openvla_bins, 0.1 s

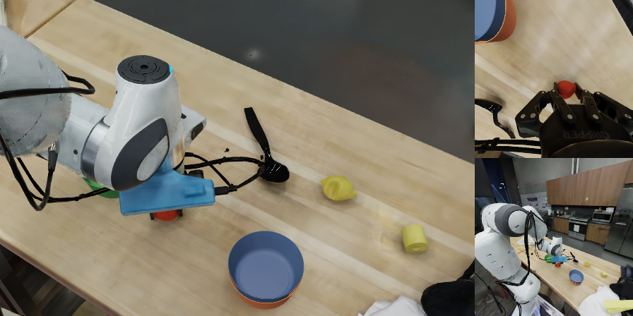R -124 93 1031, -1 62 79, -99 11 -10, 45. Camera 897, 0 -62 -79

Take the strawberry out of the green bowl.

128 128 128 128 128 128 14
